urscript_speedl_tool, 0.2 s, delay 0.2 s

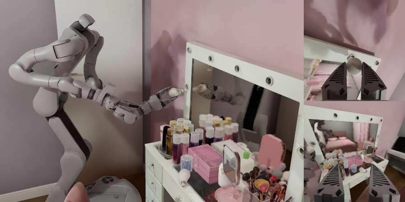R -87 643 1603, 93 37 -6, -7 3 -100, 119. L 141 656 1962, 86 -41 31, -47 -87 16, 63. Camera 1013, 0 34 94, 100 0 0

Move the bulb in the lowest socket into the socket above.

speedl(in_tool([0.000, 0.000, 0.000, 0.00, 0.00, 0.00]), a=5) # right
rq_move(3) # right
speedl(in_tool([-0.015, 0.027, 0.029, -0.09, 0.15, -0.34]), a=5) # left
rq_move(132) # left
